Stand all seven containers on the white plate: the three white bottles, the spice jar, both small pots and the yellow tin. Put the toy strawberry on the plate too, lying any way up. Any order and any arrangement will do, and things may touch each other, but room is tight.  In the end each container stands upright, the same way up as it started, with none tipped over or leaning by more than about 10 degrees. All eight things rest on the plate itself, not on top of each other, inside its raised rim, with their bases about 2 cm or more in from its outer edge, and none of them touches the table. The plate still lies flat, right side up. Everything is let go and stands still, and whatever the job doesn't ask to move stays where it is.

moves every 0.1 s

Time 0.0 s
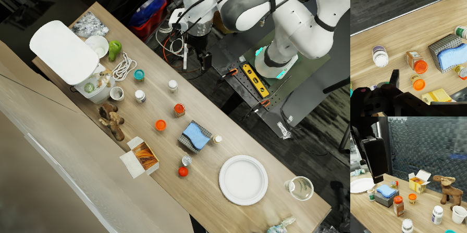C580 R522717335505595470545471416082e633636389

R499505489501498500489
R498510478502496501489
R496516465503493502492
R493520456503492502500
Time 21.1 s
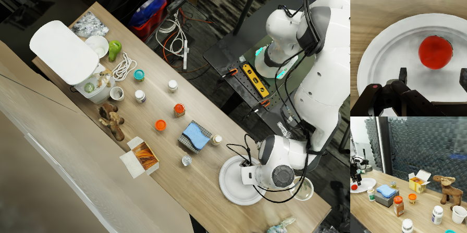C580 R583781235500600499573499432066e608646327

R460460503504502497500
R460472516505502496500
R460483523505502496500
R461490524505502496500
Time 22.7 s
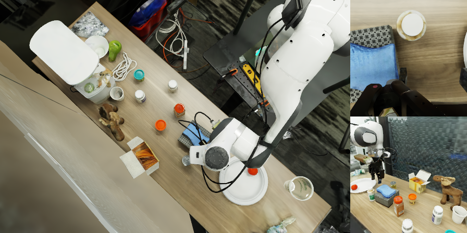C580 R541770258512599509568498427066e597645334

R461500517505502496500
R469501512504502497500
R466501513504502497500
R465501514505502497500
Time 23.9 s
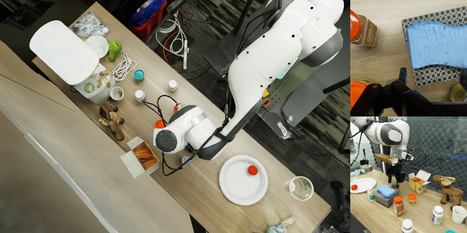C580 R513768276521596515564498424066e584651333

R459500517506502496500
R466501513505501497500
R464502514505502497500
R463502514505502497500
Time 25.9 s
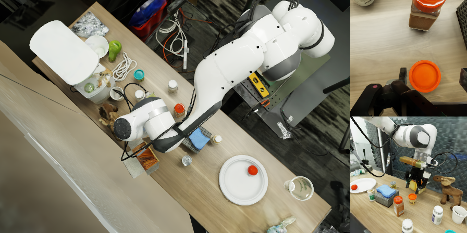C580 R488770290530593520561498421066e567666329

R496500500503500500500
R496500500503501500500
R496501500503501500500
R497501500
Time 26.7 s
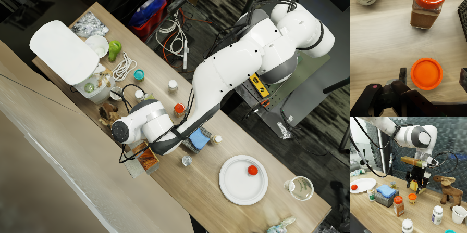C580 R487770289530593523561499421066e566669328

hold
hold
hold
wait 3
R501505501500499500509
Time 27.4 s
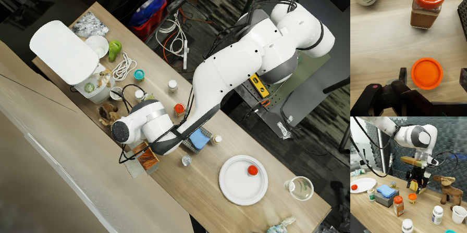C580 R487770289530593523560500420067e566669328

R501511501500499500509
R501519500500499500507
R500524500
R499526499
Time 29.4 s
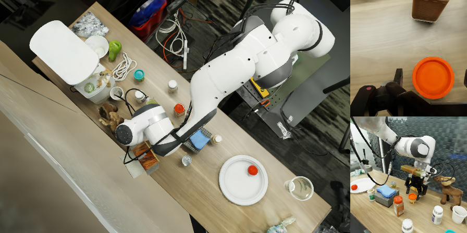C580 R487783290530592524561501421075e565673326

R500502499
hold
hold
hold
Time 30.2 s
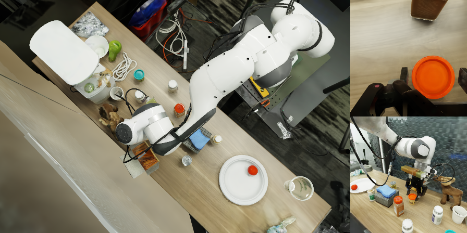C580 R487783289530593523560500420058e564673326

R500499500500499500460
R500499500500500500460
R500499500500500500460
R500499500500500500460
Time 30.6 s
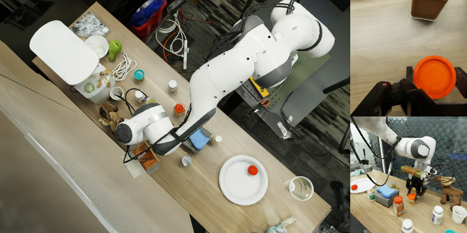C580 R487783289530593522561499421051e564673326

R500499500500500500460
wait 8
R500486500
R501472500
R509451496
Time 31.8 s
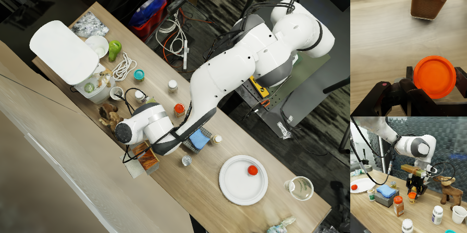C580 R487780289530593522561499421051e565671327

R518434493
R530439488
R538452484503500500490
R544467484504500500490
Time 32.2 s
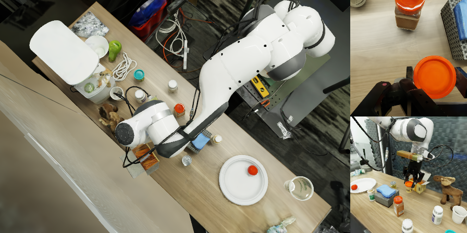C580 R492763283529594520562497421051e571664329

R538483491505500500490
R539491492505501499490
R540493492505501500490
R543493490504501500490
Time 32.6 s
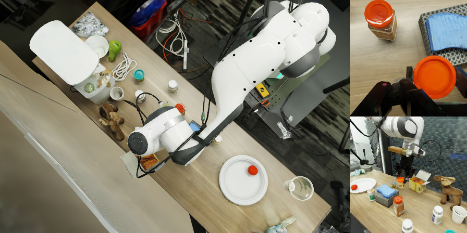C580 R503759277530593521563497422051e576659329

R536493492504501501490
R536492490503501501490
R537493488503502502490
R540493486503502502490
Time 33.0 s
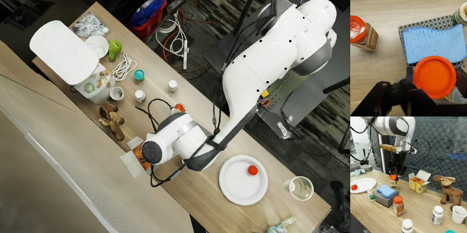C580 R515757272531592522563497422051e581655329

R533495488502502502490
R534495487502501502490
R535495486502502502490
R538494484502502502490
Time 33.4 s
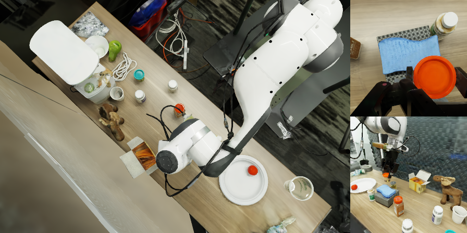C580 R525755266531592523563498423051e586652329

R532495486501502503490
R534495485501502503490
R536495484501502502490
R539494482501502502490
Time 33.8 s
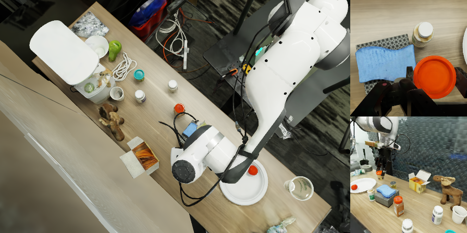C580 R536754260530592523564499423051e590650329

R532495486501502502490
R533495484501503501490
R535495483501503501490
R539494481500503501490
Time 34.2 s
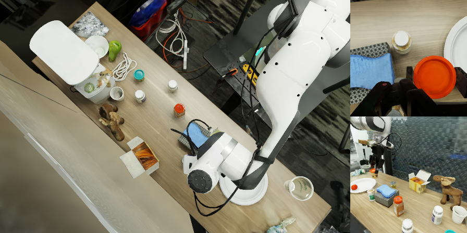C580 R546752254530592524564499423051e593649329

R533495485
R534495484
R535495483501503501490
R538494480501503501490
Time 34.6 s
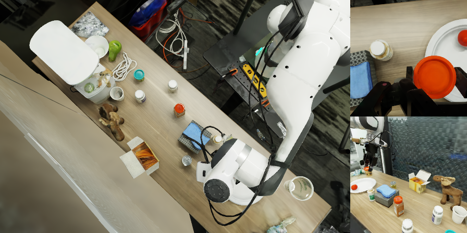C580 R556750248530593524564499424051e597648328

R532496484501503501490
R533497483
R534498482
R538499479
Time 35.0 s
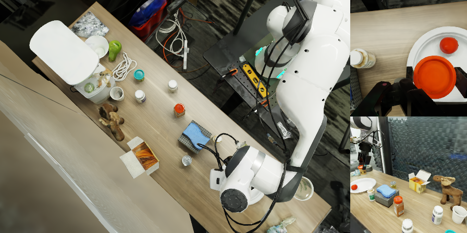C580 R567749243530592524564499424051e599648327

R531499482
R532504481
R532508479
R535513477501502501490
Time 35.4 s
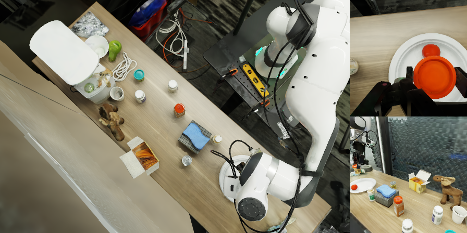C580 R578749237530593524565499424051e602648326

R528514480
R527522480
R526528479
R526531478501503501490
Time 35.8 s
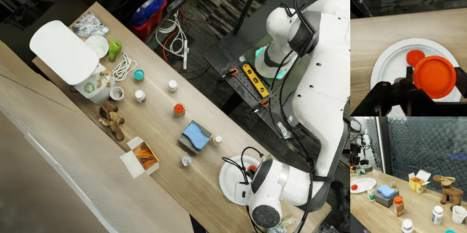C580 R587754232529593524565499424051e604649323

R523529481501503501490
R517528484
R512525487
R507523489
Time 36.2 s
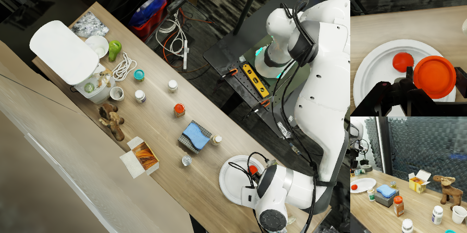C580 R593761229529593524565499424051e605652319

R505520491
R505518492
R504515493
R504514493
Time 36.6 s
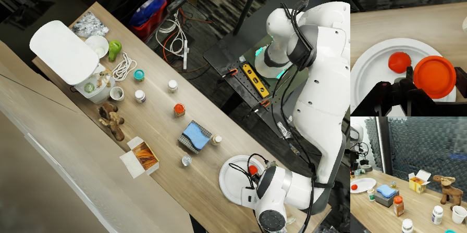C580 R594765228529593524565499424051e604653318

R503514494
R502515495
R501515495
R501512496
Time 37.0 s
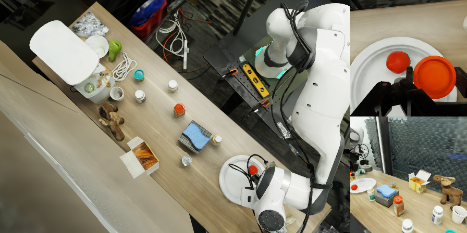C580 R594768227529593524565499424051e604654317

R501509496
R502507496
R502506496
R502506496
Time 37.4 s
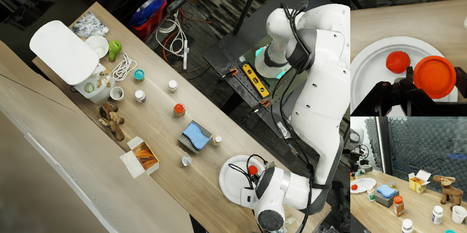C580 R594768227529593524565499424051e604655316

R502506496
R501505497
R500504497
R499502497
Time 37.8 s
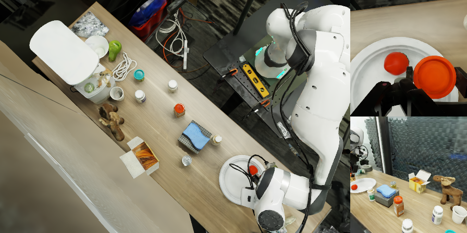C580 R595770227529593524563500423051e604655316

R499500498
R499499498
R499498499
hold
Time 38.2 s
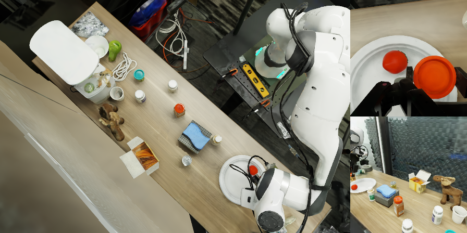C580 R595770226529593523563500422051e604656315

hold
hold
R500500502
R500500502
R500500502
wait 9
R500505501
R500511501
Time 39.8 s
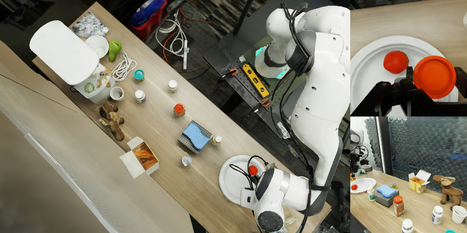C580 R594770227529593524563500422051e604656315

R499519502
R499523503
R498525503
R498521501
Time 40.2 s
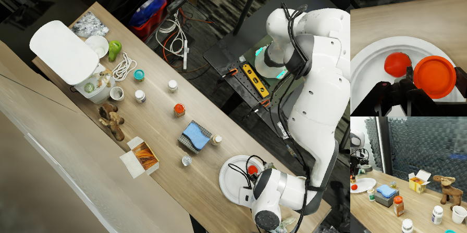C580 R595775228529592526563502422051e604658313

R498517501
R498514501497499500490
R498513501497499500490
R498513501497499500490
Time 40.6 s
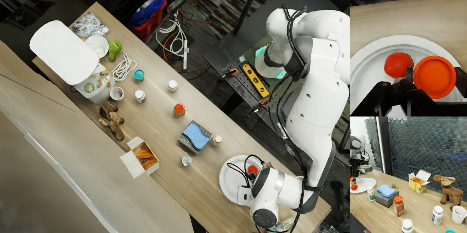C580 R594779229530592526563502422051e603659312

R498511500497499501490
R498511500497499501490
R498511501497499501490
R498509500497499501490
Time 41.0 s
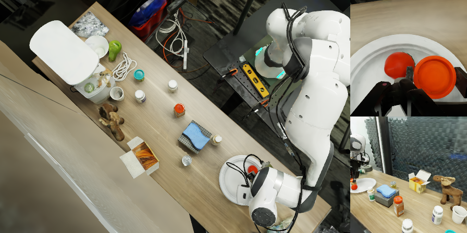C580 R594781229530592526563502422051e603659312

R498507500497499501490
R498505499497499500490
R498504499497499500490
R498504499497499501490
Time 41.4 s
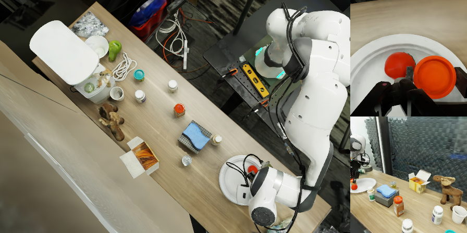C580 R594781229529592526563502423051e603659312

R498504499497499501490
R499503500
hold
hold
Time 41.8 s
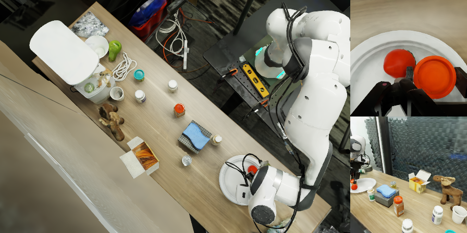C580 R594783229529593524564501423051e603659312

R500498501
R500497501
R500497501
R500497501
R500498501
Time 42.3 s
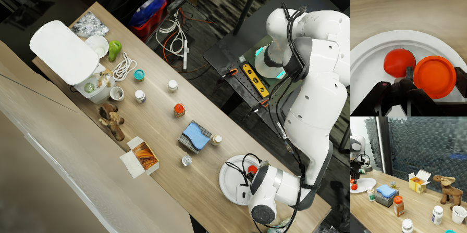C580 R594782229529593524564500423051e603659312

hold
hold
hold
R500500500500500500514
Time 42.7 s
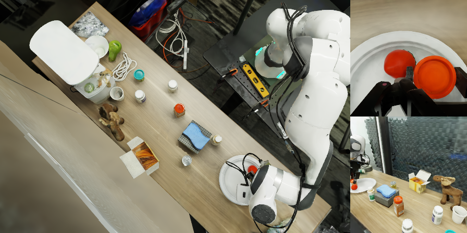C580 R594782229529593524564500423051e603659313

R500500500500500500512
R500500500500500500512
R500500500500500500507
hold
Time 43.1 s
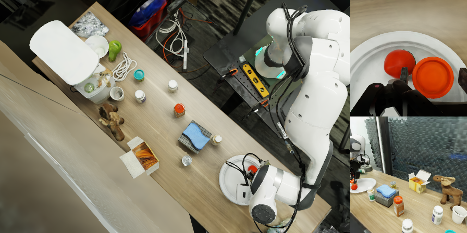C580 R594782229529593524564500423063e603658313

hold
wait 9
R499487500500501500512
R499474500500501500512
R485462513499502501510
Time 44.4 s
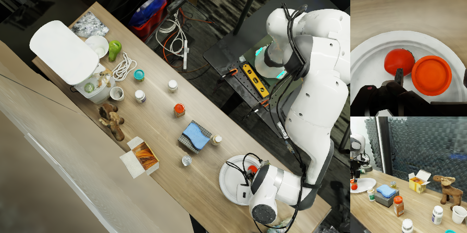C580 R594781229529593523564499423074e603658313

R472453528500503502500
R464460539500503503500
R461471545501502503500
R463481545501501503500
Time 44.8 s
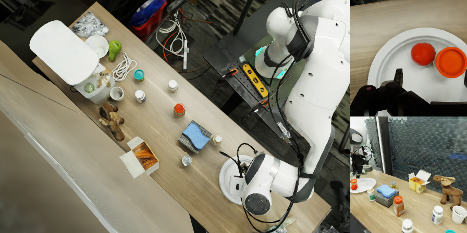C580 R583769236527594519561499420075e603650322

R474490536
R475493533501500502500
R473494532500501502500
R468494534499501503500
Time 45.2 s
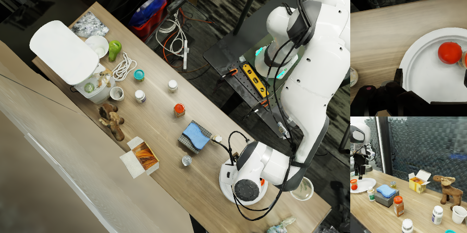C580 R575767246526594520559500419075e602646328

R472494527499501503500
R471493528499501503500
R470492529499501504500
R466492531499501504500
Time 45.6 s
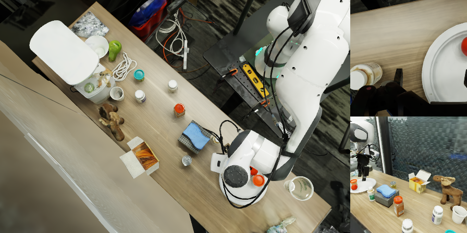C580 R566765254525595518557501418075e601644333

R472493526499500503500
R471493527498500503500
R469493528498500503500
R466492531498501504500
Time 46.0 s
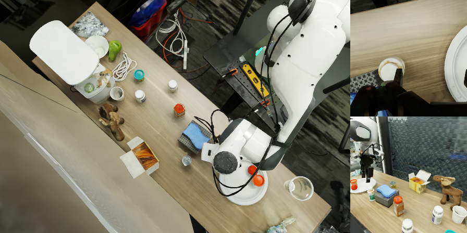C580 R557764262523596516556501417075e601642338

R472493526499501503500
R471492527499501503500
R470492527499501503500
R466492530499501504500
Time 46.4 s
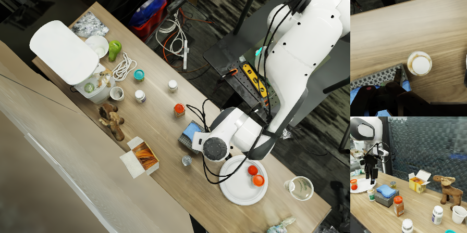C580 R548762270522596515554501416075e600640342

R471493525499500503500
R470493526499500503500
R469493527498500504500
R465492530498501504500
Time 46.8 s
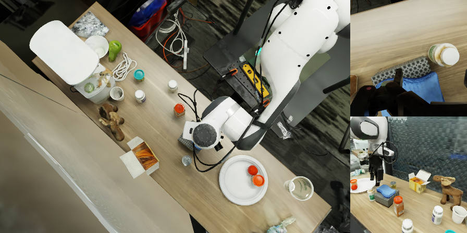C580 R539761278520597513553501415075e599639346

R471493525499501503500
R470492526499501503500
R468492526499501503500
R465492529499501504500
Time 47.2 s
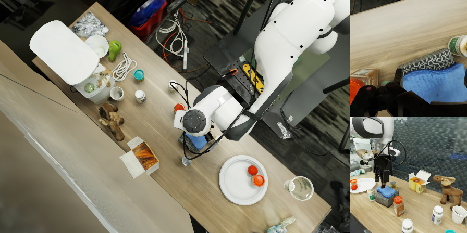C580 R530760286518598511551501414075e599638349

R471493525499500503500
R470493526499500503500
R468492527499500503500
R464492530499501504500
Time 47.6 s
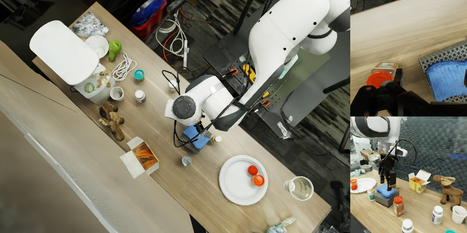C580 R522758294516598510550500413075e598638351

R469493524500501503500
R468492525500501503500
R466491525500500504500
R461490528499501504500
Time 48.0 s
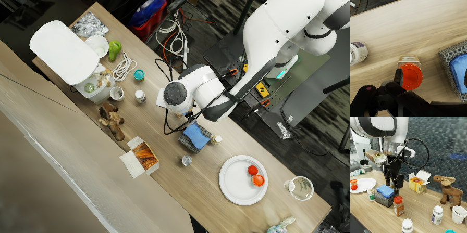C580 R514757303514599508548500412075e596638353

R466491523499500503500
R464491524500501503500
R462491524500501503500
R458491527500501504500
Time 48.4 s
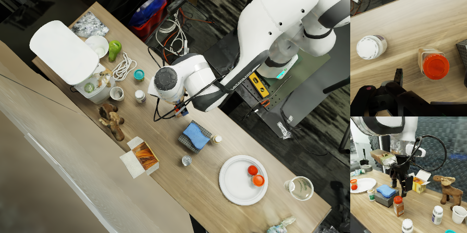C580 R505755311512599506546500411075e595638355

R464493522500500503500
R462495523500500503500
R459496524501501503500
R455496526501501503500
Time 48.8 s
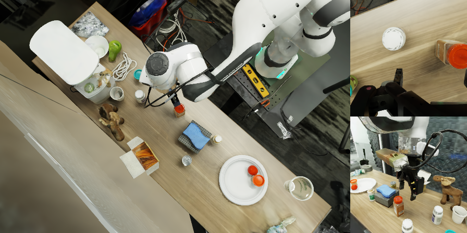C580 R497753319509599505545500411075e593638356

R461497521
R460499521500501502500
R458500522500501502500
R455500525499502502500
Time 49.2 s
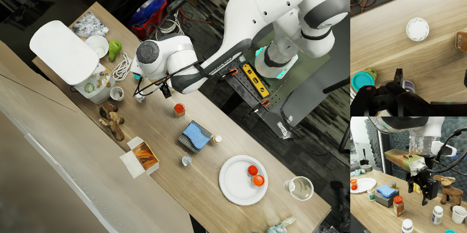C580 R488752328507600505544501410075e590640356

R461500519
R460504519499502502500
R458508520
R455511523499501502500
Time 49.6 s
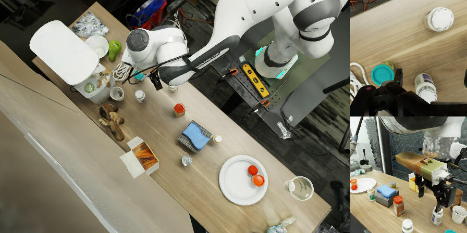C580 R480752336506600503542501409075e585642355

R460511518
R461517518499501502500
R461522517499501503500
R461524517499502503500
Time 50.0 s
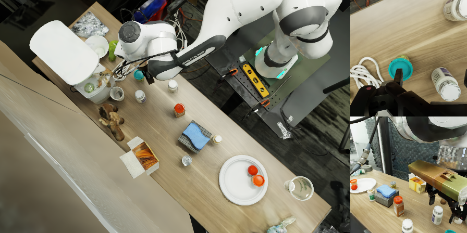C580 R471757343504600502540500409075e579645354

R464522515
R468522512499501502500
R472520507
R476518504
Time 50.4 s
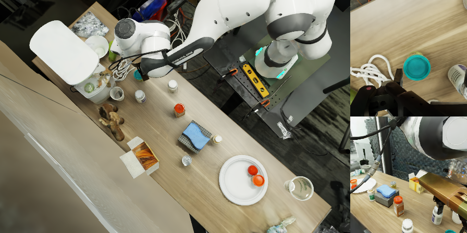C580 R466762348502600501539500408075e574649353

R479516501499500502500
R481513500
R483510499
R485509497
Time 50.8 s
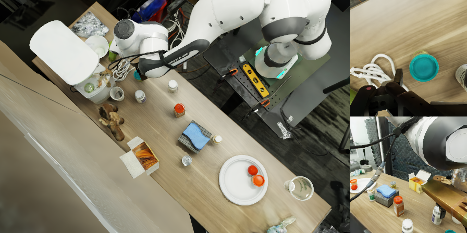C580 R464767350501600501538501408075e572651352

R486510496
R487511495
R487511495
R487508496
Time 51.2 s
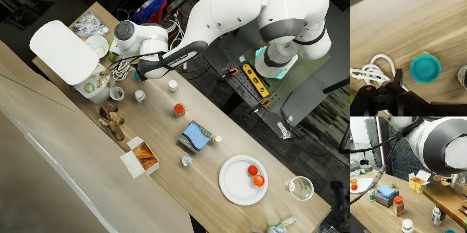C580 R463769350501600501538501408075e570652352

R488506496
R488503496
R488502496
R488502495
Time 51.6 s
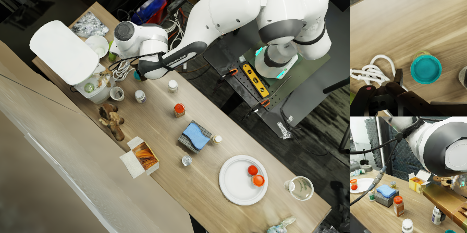C580 R463769350501600501538500408075e570652352

R488502495
R490502496
R493503498
R496502499
